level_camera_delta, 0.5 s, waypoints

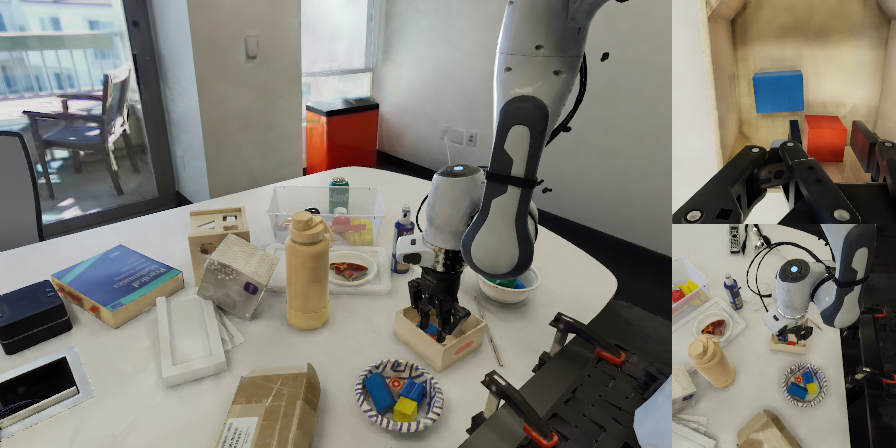R 205 593 664, 0 100 -1, 58 0 -82, 41. Camera 639, 1 47 88, 100 -2 0

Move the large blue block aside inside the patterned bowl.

R505438497500500500499
